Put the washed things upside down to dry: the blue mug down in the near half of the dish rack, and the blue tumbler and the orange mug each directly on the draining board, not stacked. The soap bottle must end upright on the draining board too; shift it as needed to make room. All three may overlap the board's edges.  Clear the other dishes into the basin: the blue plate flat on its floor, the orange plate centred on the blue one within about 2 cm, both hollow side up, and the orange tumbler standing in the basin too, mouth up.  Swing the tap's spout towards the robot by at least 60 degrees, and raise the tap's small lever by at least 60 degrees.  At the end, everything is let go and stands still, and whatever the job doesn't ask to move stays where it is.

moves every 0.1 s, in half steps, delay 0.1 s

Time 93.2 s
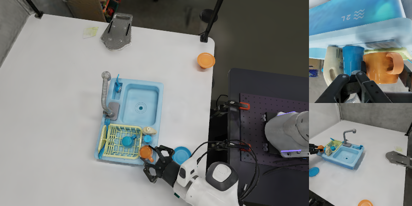C572 R495670257430549552441500420053e627586193

R504498499
R504498499
R504498499
R504498499
R504498499
R506508500497500497490
R511516499
R511520499
R508520500495500497490
R506516501
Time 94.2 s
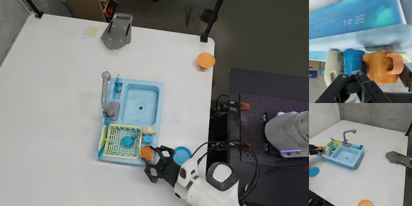C572 R496672257430550551441500419053e627586193

R503512503
R501508502
R500506502
R500504502496502499520
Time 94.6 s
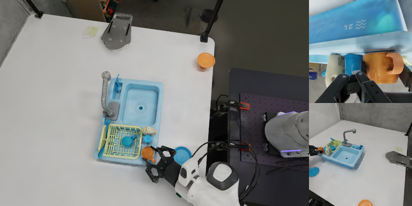C572 R496673257430550551441500419053e626586193

R500504502496502499520
R500504502496502499520
R500504502496502499514
R498502501498500500505
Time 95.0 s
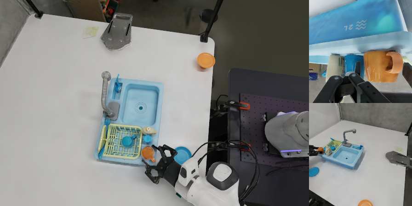C572 R497673257431551551440499420073e626586193

hold
hold
hold
hold
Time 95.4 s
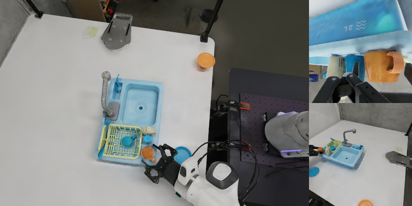C572 R496674257431552551440499420074e625585193

hold
hold
hold
R513490489
R526480480
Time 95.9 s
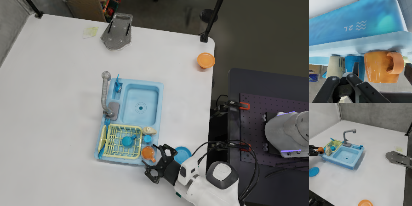C572 R496674257431552550441499420074e626584193

R538454472
R549430471
R573428481494504490514
R593436490486506480514
